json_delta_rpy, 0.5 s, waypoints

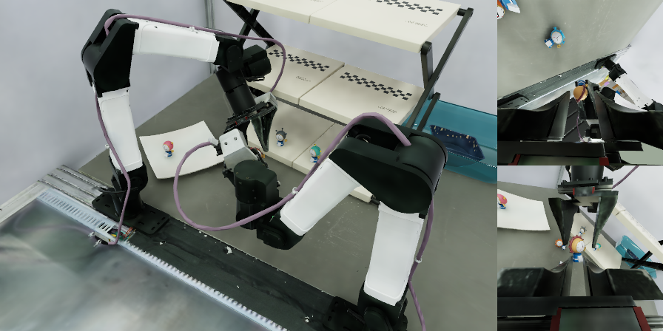R 168 44 148, 86 51 -5, 47 -74 49, 22. L 197 68 167, -17 -60 -78, 21 -80 56, 51. Camera -395 -261 700, 65 38 -65, 51 -86 0

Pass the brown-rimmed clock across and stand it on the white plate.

{"right": {"position": {"x": 0.8, "y": -0.4, "z": -1.0}, "rotation": {"roll": 0.0, "pitch": 0.1, "yaw": 0.3}, "grip": 0.05}, "left": {"position": {"x": -5.0, "y": -0.3, "z": -5.7}, "rotation": {"roll": -0.6, "pitch": 1.3, "yaw": 0.1}, "grip": 0.14}}
